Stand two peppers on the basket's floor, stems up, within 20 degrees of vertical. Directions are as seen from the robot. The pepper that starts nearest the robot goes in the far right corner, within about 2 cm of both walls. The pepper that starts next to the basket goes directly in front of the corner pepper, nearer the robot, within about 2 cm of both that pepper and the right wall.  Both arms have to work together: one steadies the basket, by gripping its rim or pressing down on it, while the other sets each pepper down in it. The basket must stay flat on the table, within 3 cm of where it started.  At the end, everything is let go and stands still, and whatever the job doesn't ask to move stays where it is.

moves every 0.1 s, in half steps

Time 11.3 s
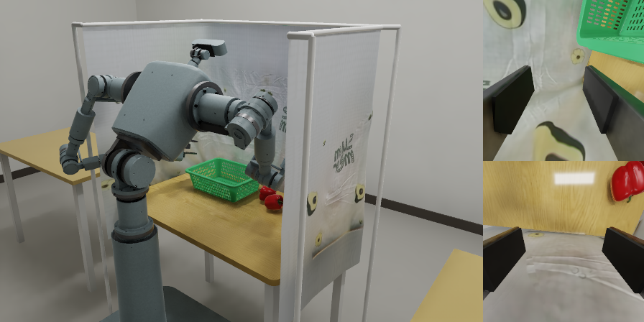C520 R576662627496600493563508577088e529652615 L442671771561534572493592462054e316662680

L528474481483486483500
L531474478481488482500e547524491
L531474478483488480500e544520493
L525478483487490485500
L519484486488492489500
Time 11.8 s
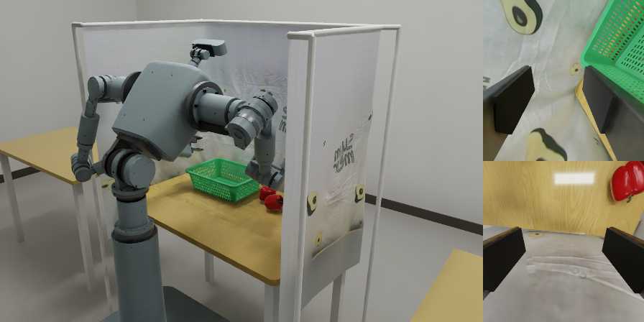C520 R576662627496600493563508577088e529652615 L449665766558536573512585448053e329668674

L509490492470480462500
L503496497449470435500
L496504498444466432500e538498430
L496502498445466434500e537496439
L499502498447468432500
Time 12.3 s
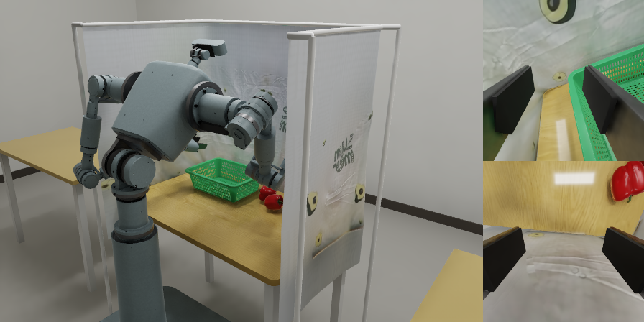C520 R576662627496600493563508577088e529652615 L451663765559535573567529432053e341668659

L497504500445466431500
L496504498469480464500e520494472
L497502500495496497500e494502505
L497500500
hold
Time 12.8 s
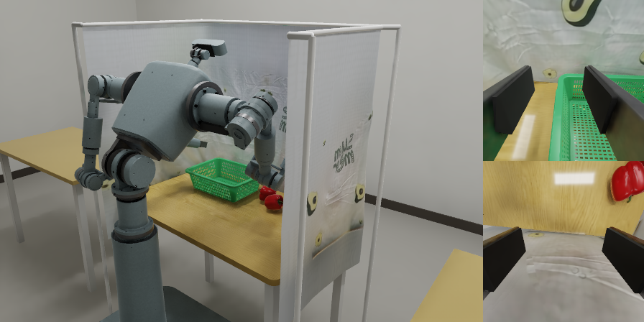C520 R576662627496600493563508577088e529652615 L450664765558536573579499438053e346667651

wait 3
L500516503e487498503
L501554510e467496510
L498598510502502499500e446494517
L494624500503506500500e435488519
L490622488500510503500e440488520
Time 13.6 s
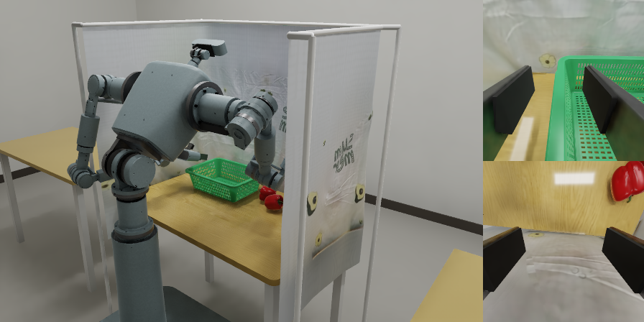C520 R576662627496600493563508577088e529652615 L450684766561534572577499436053e336666654

L490586488498508504500e461492516
L492536497e485498507
L497506500
hold
hold
hold
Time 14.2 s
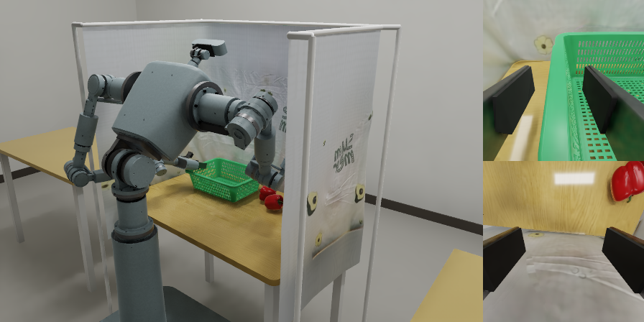C520 R576662627496600493563508577088e529652615 L449692765562536570575500434053e332665656

L500500500500500500461
L500500500500500500461
L500500500500500500479
L500500500500500500495
L500500500500500500495
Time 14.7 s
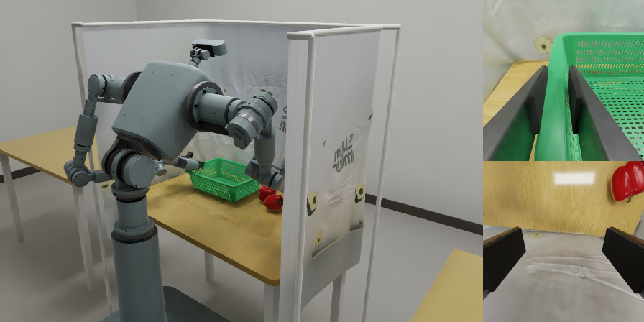C520 R576662627496600493563508577088e529652615 L449692765562536570575500434019e332665656

L500500500500500500495
L500500500500500500505
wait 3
R502502509e499502498
R509510532500496494500e499504496
R512520563502490490500e498508491
R503532592505486490500e498512489
R489542615506484492500e495514485
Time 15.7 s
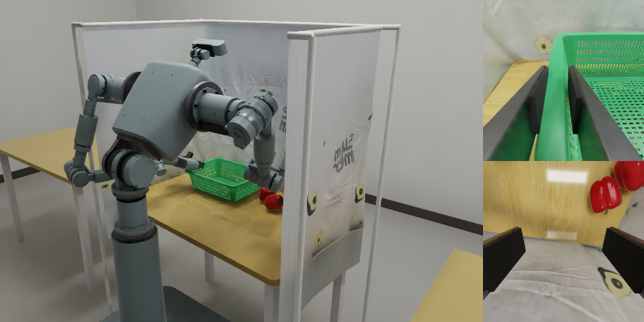C520 R578666641502600496559502581088e529654614 L449692765562536570575500434019e332665656

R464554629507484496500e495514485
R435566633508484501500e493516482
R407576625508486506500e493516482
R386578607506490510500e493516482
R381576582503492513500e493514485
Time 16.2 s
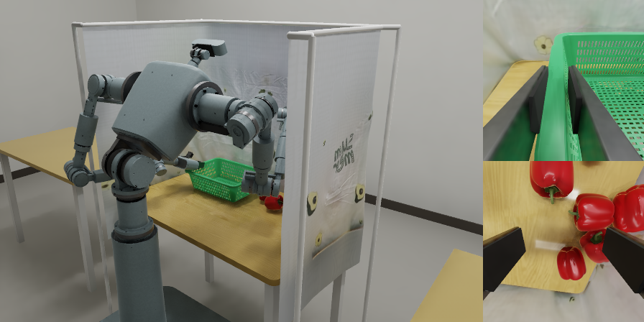C520 R554686678498600506549496587088e527658609 L449692765562536570575500434019e332665656

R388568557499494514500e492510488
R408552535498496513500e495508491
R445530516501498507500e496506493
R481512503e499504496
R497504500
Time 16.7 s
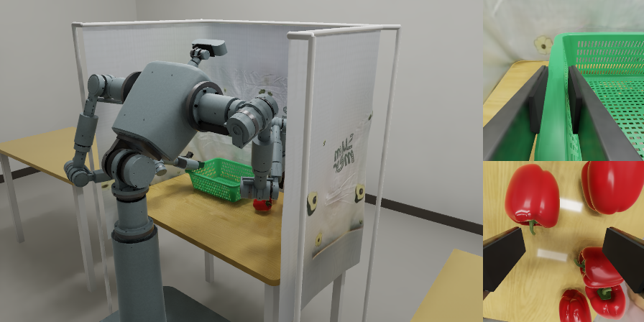C520 R538695685491599505547500588088e526660607 L449692765562536570575500434019e332665656

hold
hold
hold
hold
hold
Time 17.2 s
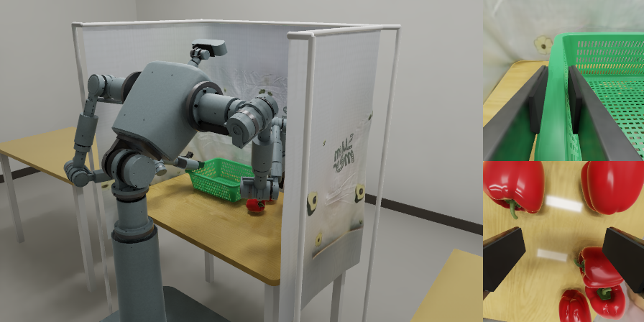C520 R538695685491599505547500588088e525660606 L449692765562536570575500434019e332665656

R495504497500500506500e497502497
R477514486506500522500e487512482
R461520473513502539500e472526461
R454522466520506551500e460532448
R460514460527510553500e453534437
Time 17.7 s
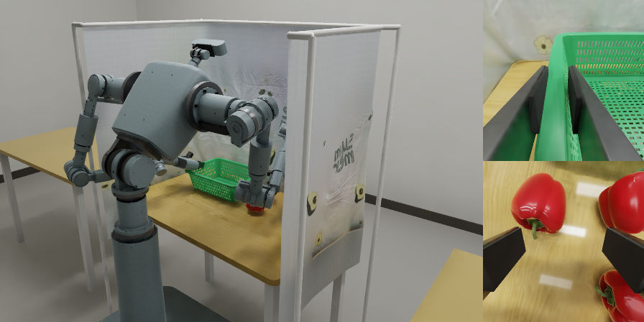C520 R531699680465592515547504588088e521664600 L449692765562536570575500434019e332665656

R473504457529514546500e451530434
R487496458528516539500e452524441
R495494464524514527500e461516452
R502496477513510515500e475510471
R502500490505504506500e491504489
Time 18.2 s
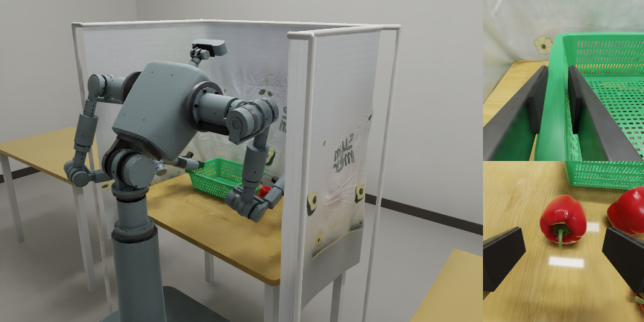C520 R527698671441570540557501582088e510670586 L449692765562536570575500434019e332665656

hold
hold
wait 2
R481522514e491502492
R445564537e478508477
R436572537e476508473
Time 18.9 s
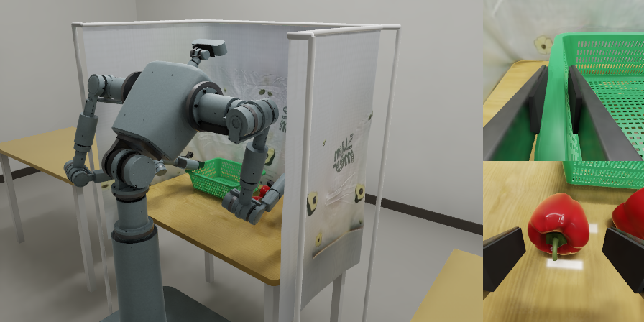C520 R520706676442570541557500582088e508671583 L449692765562536570575499434019e332665656

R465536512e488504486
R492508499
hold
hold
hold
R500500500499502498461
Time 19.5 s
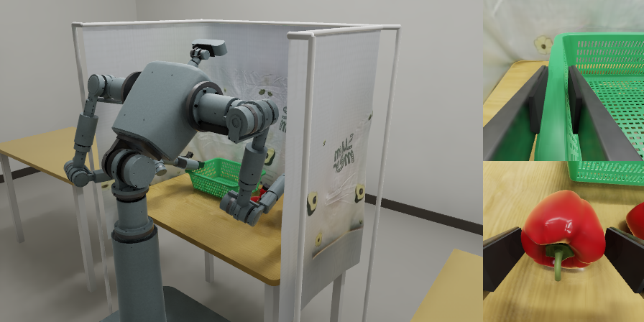C520 R518709677442570541557500582079e506671582 L449692765562536570575499434019e332665656

R500500500500502500461
R500500500500500500478
R500500500499500498480
R500500500500500500480
R500500500500500500480
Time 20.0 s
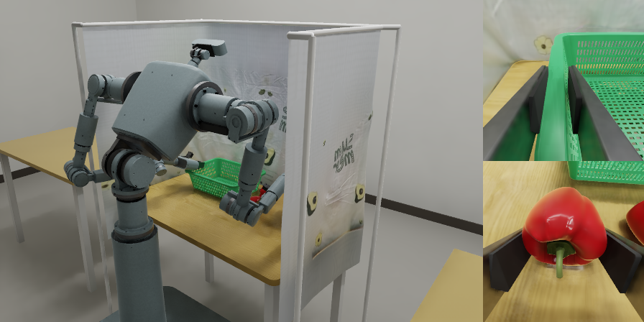C520 R518709677442570541557500582069e506671582 L449692765562536570575499434019e332665656

R499474508500500497490
R497448515500498494490
R493430538498496486490e550496521
R492418555497494479490e569490533
R493422559499490474490
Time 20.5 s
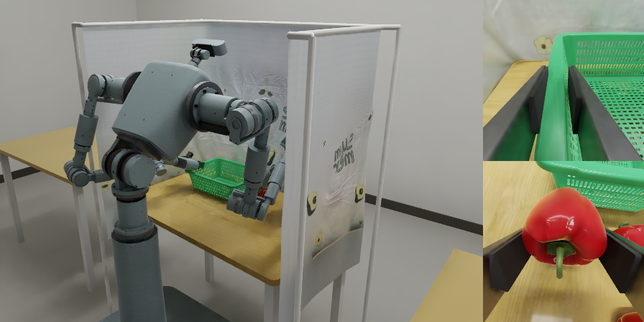C520 R516693686450578538554495584069e515669589 L449692765562536570575499434019e332665656

R491424569498490473490
R487426577498490473490e568458579
R487430580498490470490e581450578
R492438579497490466490
R490438583498490467490
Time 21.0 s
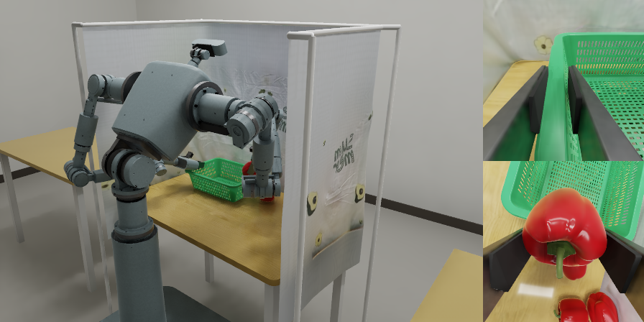C520 R514677704468589532545485588069e528658610 L449692765562536570575499434019e332665656

R487438586497490469490e550414594
R487440588497490469490e554400593
R491442587497488466490
R490444586497488466490
R488450571498490473490e508394573
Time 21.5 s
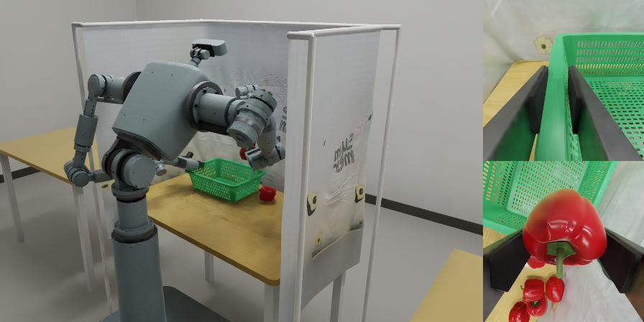C520 R510662727494596526530477592069e533632635 L449692765562536570575499434019e332665656

R492460558499494477490e513402555
R499478530499452474490
R502492506496408471490
R506498500496400471490
R507500499498402473490
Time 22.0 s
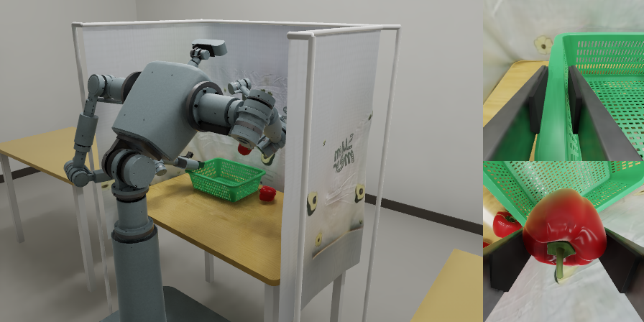C520 R508656735502597525467477592069e541615643 L449692765562536570575499434019e332665656

R504500499498402473490
R506500500498400473490
R506498500498400473490e508488501
R506498500496402471490e500498500
R502502499498448486490
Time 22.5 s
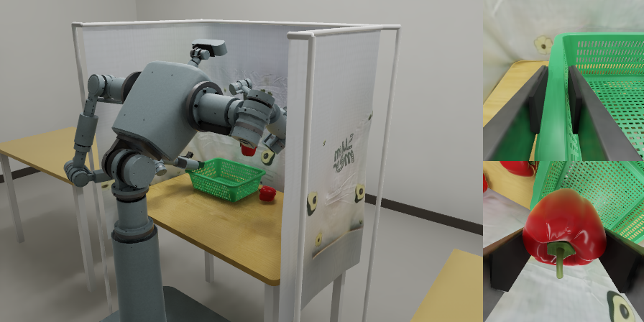C520 R510657735503597525402498521069e546609643 L449692765562536570575499434019e332665656

R500500500500492497490
hold
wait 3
R502526506501502502490e497512497
R504590520500504503490e485540489
R507660523498506504490e470568484
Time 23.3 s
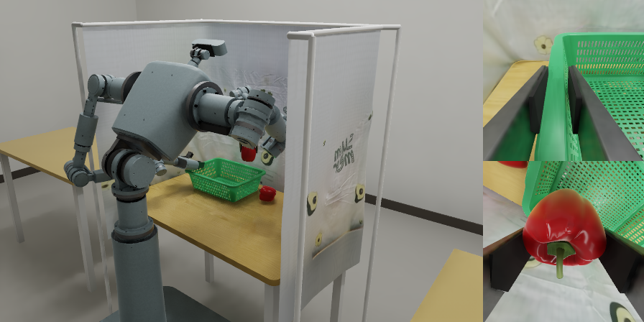C520 R510670738502596526402497519069e544614641 L449692765562535570575499434019e332665656

R505694512497506503490e463580476
R503684495496504501490e463572476
R499622490e474548483
R498550491e488518492
R500508497
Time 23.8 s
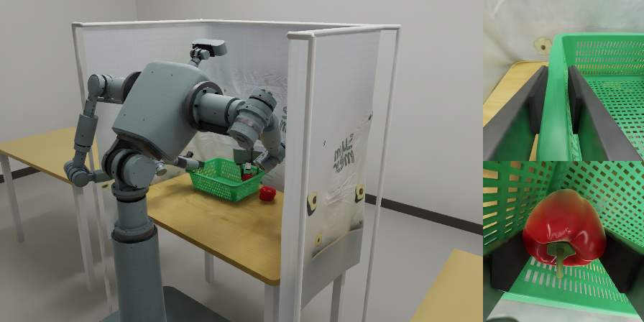C520 R511702738502597524402497521069e538628636 L449692765562535570575499434019e332665656

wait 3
R500502500
R500504500
R503504500e475520495
R503504500e468526493
R500500500
R500500500
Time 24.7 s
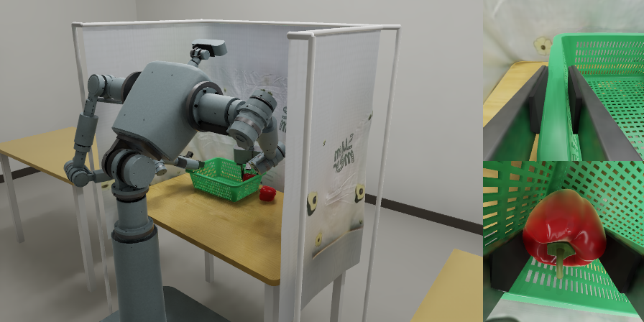C520 R511702738502597524402496521069e535631635 L449692765562535570575499434019e332665656

hold
hold
R500500500500500500514
R500500500500500500509
hold
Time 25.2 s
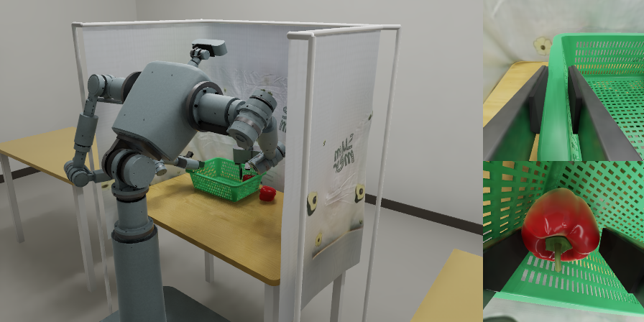C520 R510702739501597525402496521080e535631636 L450692765562535570575499434019e332665656

hold
hold
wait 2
R500482497
R499464496
R500440494
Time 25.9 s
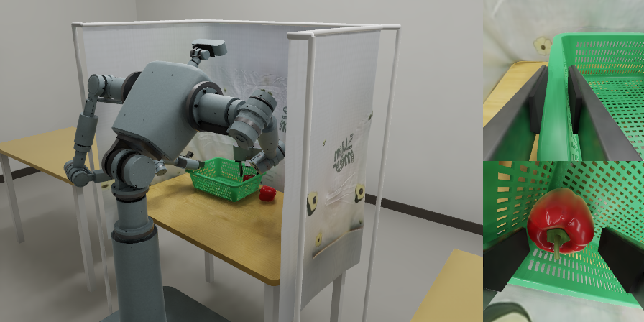C520 R511696738502597524402497520078e536630636 L449692765562535570575499434019e332665656

R501422492e501494502
R502416493e500492506
R501416492
R499432490
R501452486
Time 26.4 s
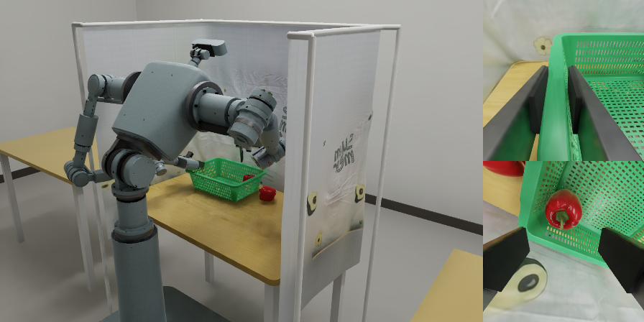C520 R511676734502597524402497521078e538627637 L449692765562535570575499434019e332665656

R499476490
R500496497
hold
hold
hold
hold
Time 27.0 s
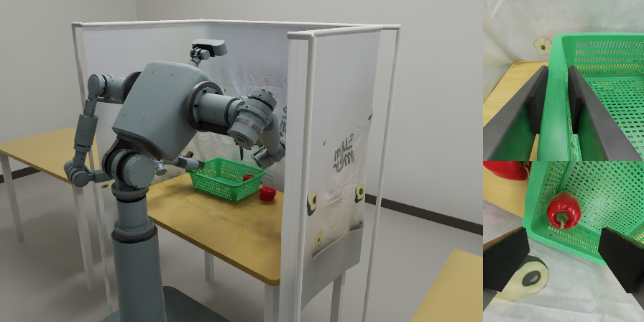C520 R512675733502597524402497521078e538627637 L449692765562535570575499434019e332665656

R500500500499456487510
R500500500499412477510
R504498502497404476500
R504498502499404474500
R506498500499406474500e510490502
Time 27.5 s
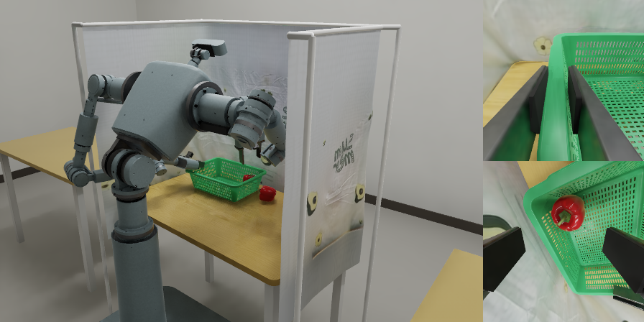C520 R512675734502597524420516442088e546620638 L449692765562535570575499434019e332665656

R504500499498406473500e500498500
R497500500497404476500
R500500500497404476500
R506500500499450487500e503500500
R504500499500494497500e490514498
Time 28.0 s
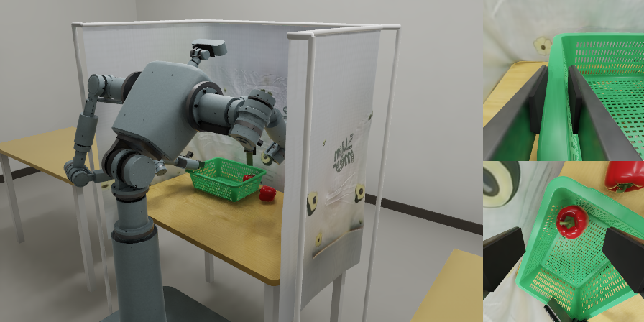C520 R512675733503597524480524405088e548619638 L449692765562535570575499434019e332665656

hold
hold
hold
R511504491497498500500e498512494
R537520463489496502500e489542481
R562542425477496504500e479574463
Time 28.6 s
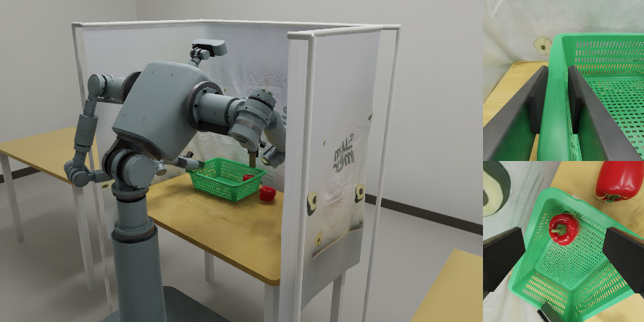C520 R518678727502598518482518403088e546624635 L449692765562535570575499434019e332665656

R571560399471498506500e471586454
R561564394471500509500e469578452
R538546422481500509500e477552467
R511518470493500504500e490520485
R500504494
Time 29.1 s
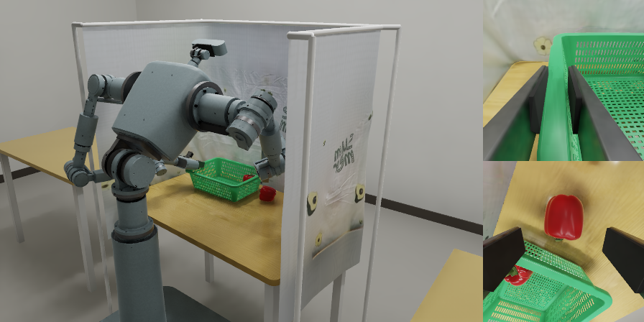C520 R529688708497600500483499401088e540640626 L449692765562535570575499434019e332665656

hold
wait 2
R500544503e492514491
R497628503e476538473
R493644492e474544470
R494570487e486522483
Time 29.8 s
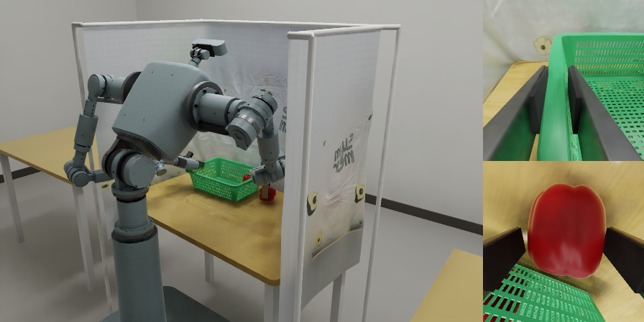C520 R528709708497600500483499401088e537645623 L449692765562535570575499434019e332665656

R498514494
hold
hold
hold
R501500502500498500463
R500500500500498500463
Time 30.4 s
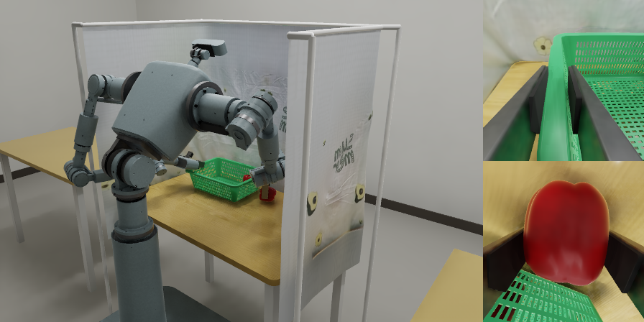C520 R528710708497600500484500401071e537645622 L449692765562535570575499434019e332665656

R502500499500500500480
R500500500500500500481
R500498500500500500481
R500500500500500500481
R502488487
R505476472
R507470459
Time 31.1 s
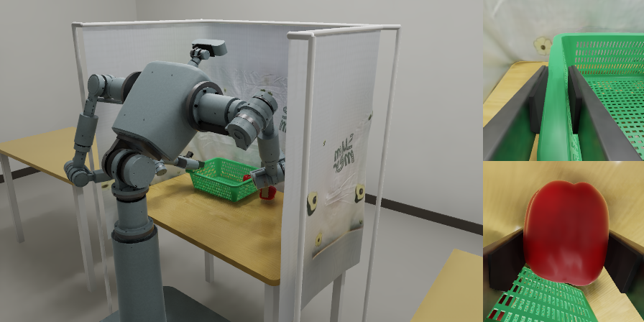C520 R529706705497600500484500401071e538647620 L449692765562535570575499434019e332665656

R508466448e544512462
R508472454e548506467
R513480463
R507490481
R500498494
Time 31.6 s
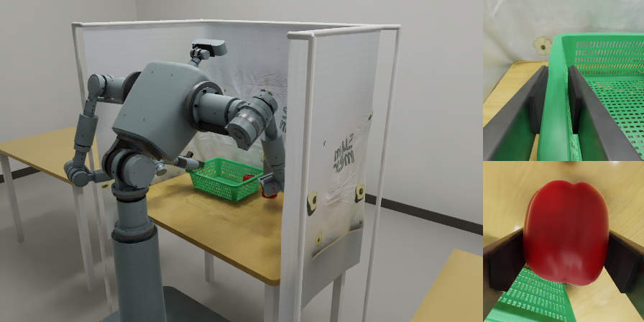C520 R530700695497600500484500401071e544650613 L449692765562535570575499434019e332665656

hold
hold
R500502497500496500490e495506497
R498508489501490502490e480520486
R497514476504482502490e461536473
R500520460503476500490e445548461
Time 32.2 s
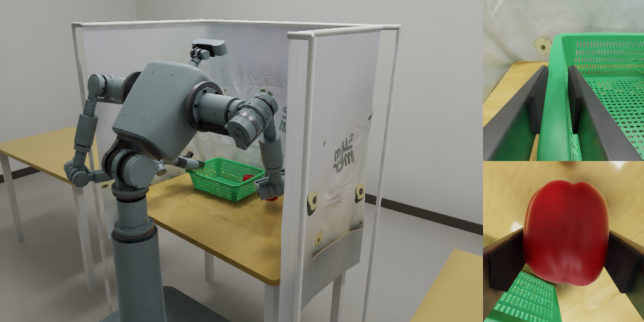C520 R531703691497600502494501400071e539655609 L449692765562535570575499434019e332665656

R502526448500478500490e434550454
R504528438500480500490e431548451
R506528434498482501490e434542451
R507526441496486501490e446530462
R504516462497492500490e466516476
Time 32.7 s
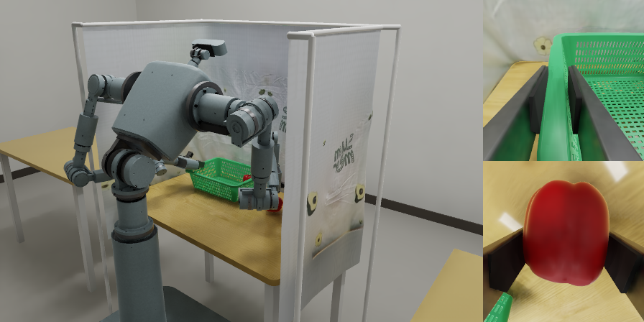C520 R533709677497600500511500401071e524665598 L449692765562535570575499434019e332665656

R500506484e486506491
R499502496
hold
hold
hold
R502500499500500500518
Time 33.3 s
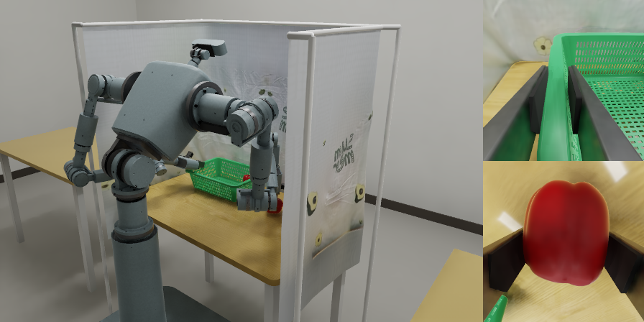C520 R533709675497600500512500401075e523666597 L449692765562535570575499434019e332665656

R502500499500500500518
R500500500500500500508
hold
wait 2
R500502500501500486500
R500502500502500472500
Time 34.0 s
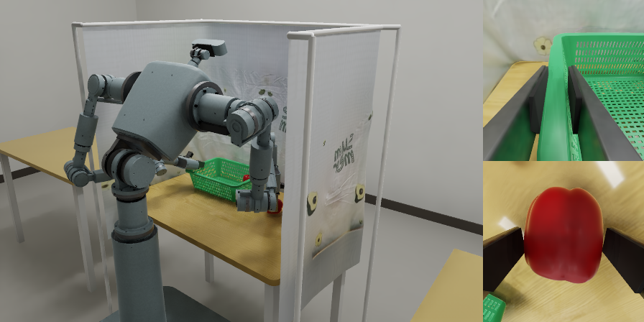C520 R534709675502600500511500401088e522666596 L449692765562535570575499434019e332665656

R497502497504500468500e517506483
R499502498502500466500e522504486
R502502499502498466500
R497500500504498468500
R497502500502500466500
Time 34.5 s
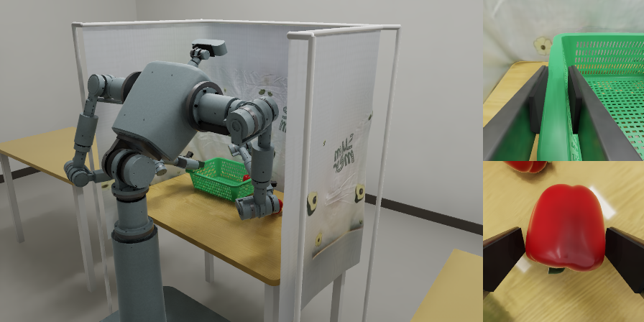C520 R533709676536593504511500401088e523667593 L449692765562535570575499434019e332665656

R499502498502500466500
R499502498504498468500
R497500500504500468500e458510491
R497500500502500466500e444510490
R493504498502500469500
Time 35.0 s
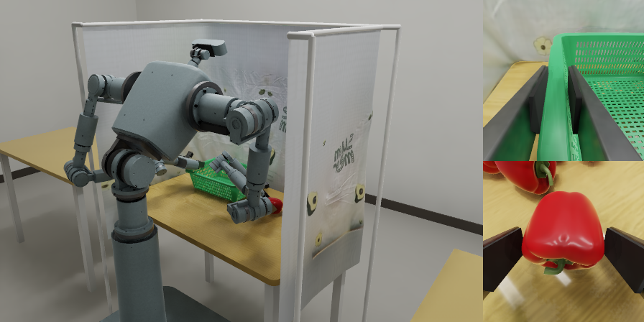C520 R534709675564576506511499401088e515669592 L449692765562535570575499434019e332665656

R496502498504500468500
R497500500502500466500e457506493
R497500500502500466500e447506491
R496502498504500468500
R497502500501500483500
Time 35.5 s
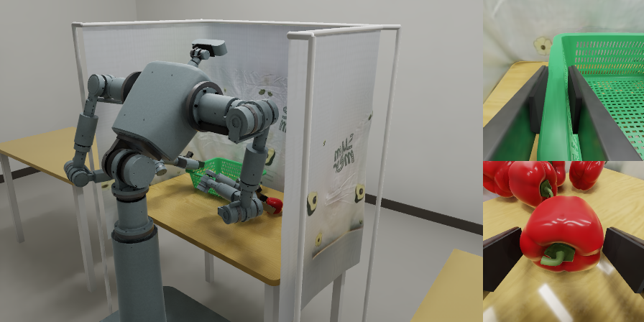C520 R533710675584553508510500401088e508669591 L449692765562535570575499434019e332665656

Re486502496
Re488502495
hold
hold
hold
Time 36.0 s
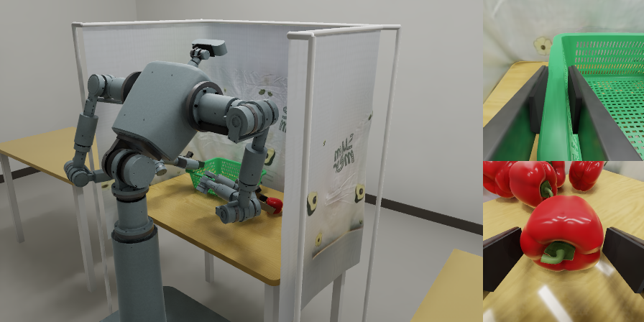C520 R533709675585553508510500400088e506670591 L449692765562535570575499434019e332665656

R500500500500500500463
R500500500500500500463
R500500500500500500480
R500500500500500500481
R500500500500500500481
R500500500500500500481
R492478509500498506490
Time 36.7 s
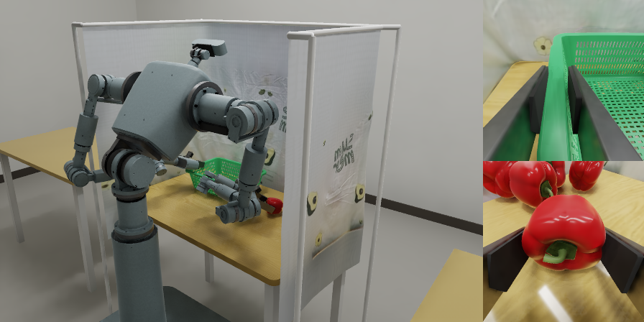C520 R533709676584554508510499401071e505669592 L449692765562535570575499434019e332665656

R483456517501496513490
R469444535504494523490e461494510
R460438548503492531490e449488520
R455442549503492534490
R457446551503492531490
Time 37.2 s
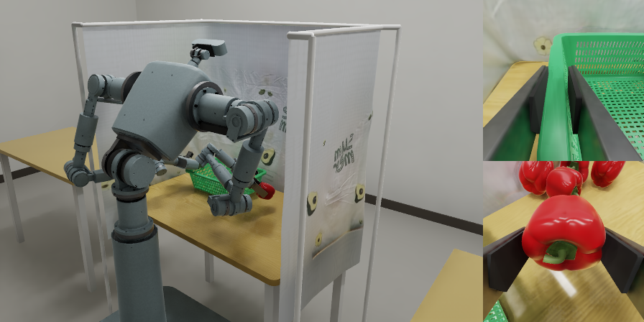C520 R524695685570570514517504401071e499667596 L449692765562535570575499434019e332665656

R458448549503492531490
R457452551505492533490
R457454551505492533490
R461452552503492531490
R461454552503492531490
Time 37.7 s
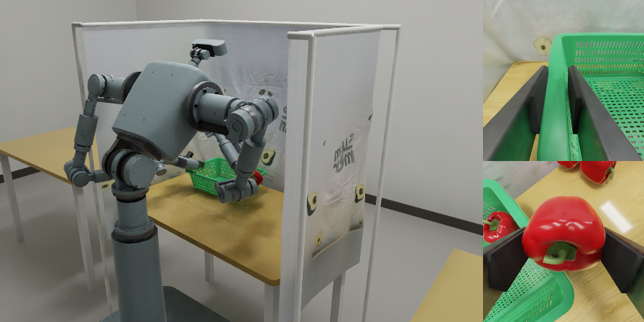C520 R511682699539589521522513403071e506658614 L449692765562535570575499434019e332665656

R462454554503490531490
R462456551502492530490
R462456551502492530490
R462456551503492531490
R461456550503492531490
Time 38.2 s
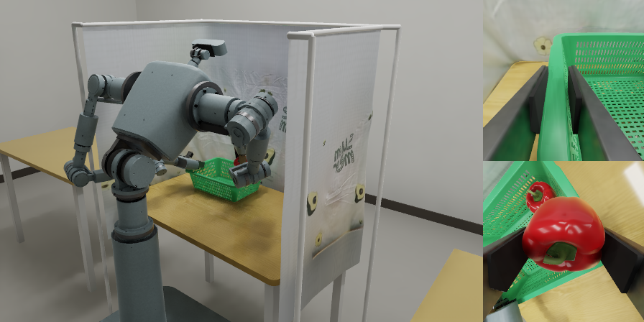C520 R499671713508597525525522406071e518646627 L449692765562535570575499434019e332665656

R469464540503494524490
R478472532503496519490
R489486518500538521490e523482512
R500496503495582525490e517492504
R503500500497590524490
